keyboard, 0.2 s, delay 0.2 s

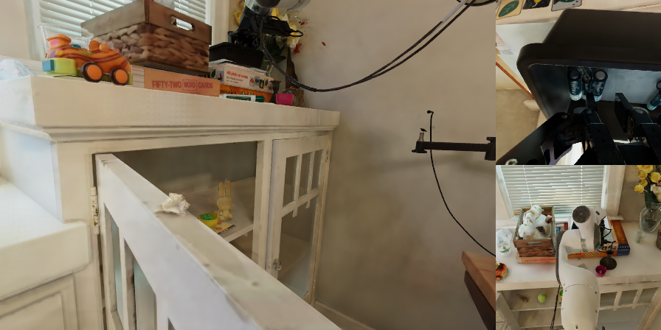R -45 -188 955, -34 74 58, -79 11 -61, 25. Camera -33, 1 19 98, 100 -5 0

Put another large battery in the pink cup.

> a3 f1 s3
